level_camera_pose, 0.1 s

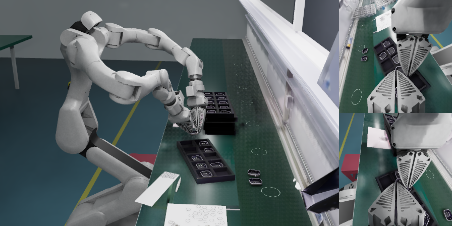R 101 751 1809, 40 79 46, 91 -26 -33, 2. L 142 743 1807, 5 85 -53, -91 26 32, 2. Camera 870, 0 34 94, 100 0 0
R525688702540579546591474467002 L536686702505585447409526532002

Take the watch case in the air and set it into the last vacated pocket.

R525688702540579547591474467000 L536686702505585447409526532016
